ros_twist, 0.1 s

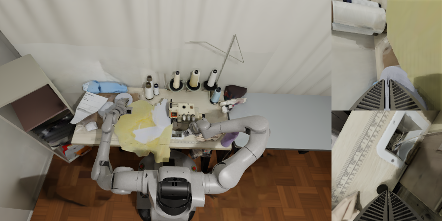R 459 -166 30, 34 0 -94, 81 50 30, 0. L 698 357 71, 83 -12 -54, -54 9 -84, 8. Camera -161 46 1324, 52 0 -85, 3 -100 2

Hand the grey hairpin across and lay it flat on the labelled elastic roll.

right_twist: {linear: {x: -0.003, y: 0.005, z: -0.020}, angular: {x: 0.00, y: 0.00, z: 0.00}}
right_gripper: {position: 0.000}
left_twist: {linear: {x: -0.059, y: 0.008, z: 0.014}, angular: {x: 0.00, y: 0.00, z: 0.00}}
left_gripper: {position: 0.009}
